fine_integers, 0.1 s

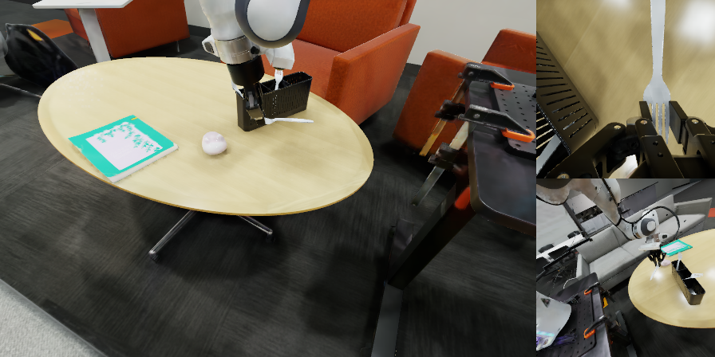R 625 96 103, -15 -25 -96, -47 87 -15, 23. Camera 359 611 454, 30 -65 -70, -89 -45 3
62459,9553,10334,6893,-28375,3062,2344

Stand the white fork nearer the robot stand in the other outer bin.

62668,9498,10059,6884,-28374,3065,5
